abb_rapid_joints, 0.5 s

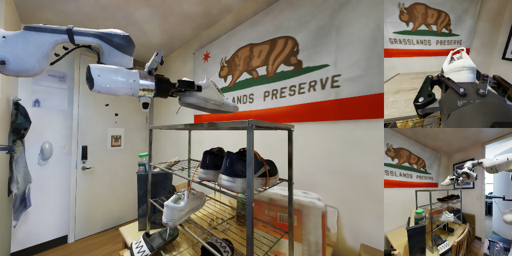R joints -64 -23 54 -104 144 177 53, 657 -70 753, 99 -16 5, -16 -99 0, 85. Camera 264 -516 594, 65 76 3, 76 -65 2
MoveAbsJ [-64.0,-22.9,54.1,-104.5,143.8,176.6,53.2], vmax, fine, tool0;
g_MoveTo 85.3;

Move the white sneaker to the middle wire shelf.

MoveAbsJ [-60.1,-24.9,49.6,-107.3,142.2,175.2,55.1], vmax, fine, tool0;
g_MoveTo 45.8;
